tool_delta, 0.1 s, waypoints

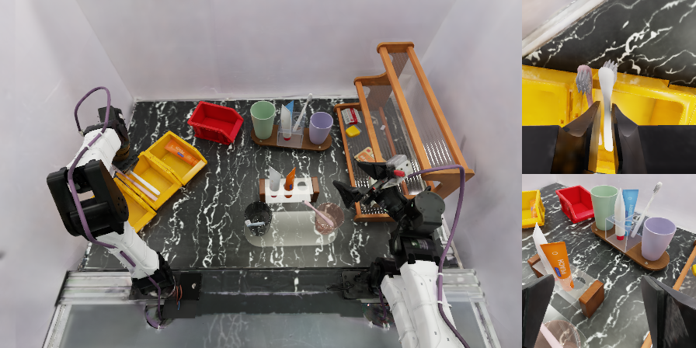R 224 622 369, -60 -5 80, 80 1 60, 90. L -462 759 477, -47 86 19, 49 7 87, 7. Camera 849, -2 86 51, 100 2 0

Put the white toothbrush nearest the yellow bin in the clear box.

R500499500500500500501 L509499477499501500493
